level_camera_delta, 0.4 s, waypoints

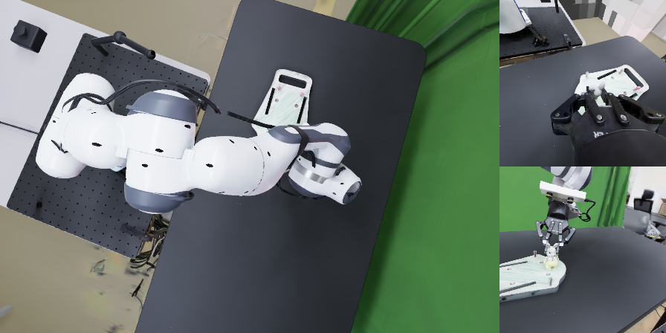R 84 1099 178, -49 68 54, 70 -7 71, 31. Camera 1187, 0 100 7, 100 0 0

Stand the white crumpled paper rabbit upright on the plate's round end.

R503506502500501499557
